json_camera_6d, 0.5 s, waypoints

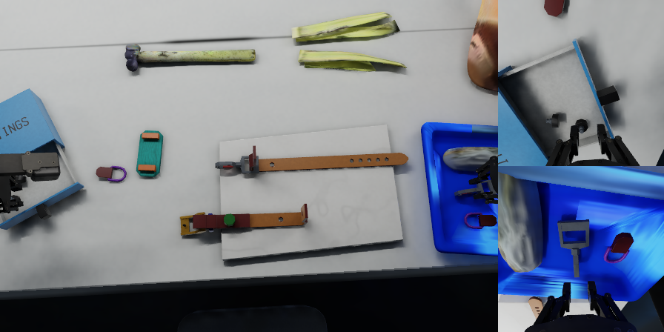R 438 43 808, -34 31 89, 15 95 -28, 22. L -438 56 797, 0 29 96, 22 93 -28, 25. Camera 850, 0 -28 -96
{"right": {"position": [0.438, 0.043, 0.808], "rotation": [0.930, -0.040, 0.366, 0.149, 0.949, -0.277], "gripper": 0.022}, "left": {"position": [-0.438, 0.056, 0.797], "rotation": [0.975, -0.212, 0.062, 0.221, 0.935, -0.278], "gripper": 0.025}}

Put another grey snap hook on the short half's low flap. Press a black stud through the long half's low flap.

{"right": {"position": [0.439, 0.043, 0.808], "rotation": [0.930, -0.040, 0.366, 0.149, 0.950, -0.275], "gripper": 0.022}, "left": {"position": [-0.471, 0.054, 0.800], "rotation": [0.858, -0.492, 0.145, 0.513, 0.823, -0.245], "gripper": 0.024}}
